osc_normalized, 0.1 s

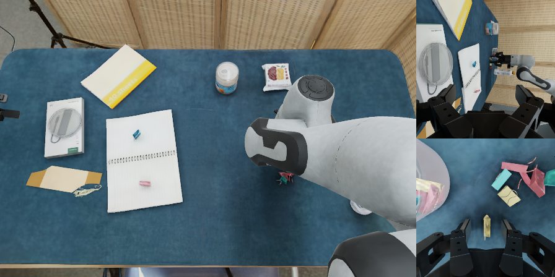R 547 -196 19, 0 0 -100, -84 54 0, 44. L 551 536 158, 7 -96 -26, 2 -26 97, 85. Camera 234 -14 824, 37 3 -93, 7 -100 -1

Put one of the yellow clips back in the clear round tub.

[-0.001, -0.003, -0.001, 0.000, -0.001, 0.005, 0.90, 0.000, 0.000, 0.000, 0.000, 0.000, 0.000, -1.00]
